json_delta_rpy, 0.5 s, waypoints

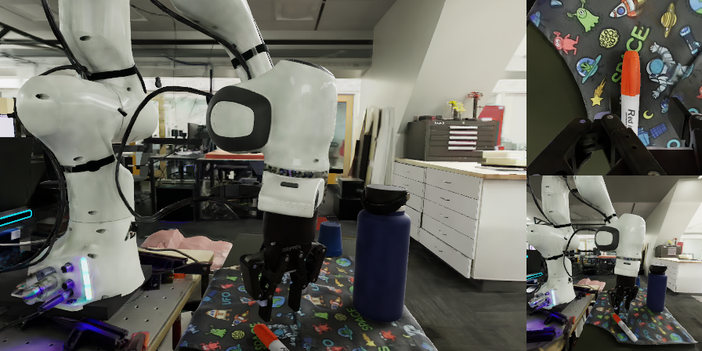R 342 -119 70, -8 8 -99, 80 60 -2, 50. Camera 343 -540 318, -7 99 -12, 100 7 2

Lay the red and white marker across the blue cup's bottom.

{"arm": {"position": {"x": 2.0, "y": -16.9, "z": -4.0}, "rotation": {"roll": 0.8, "pitch": -0.6, "yaw": -0.1}}}
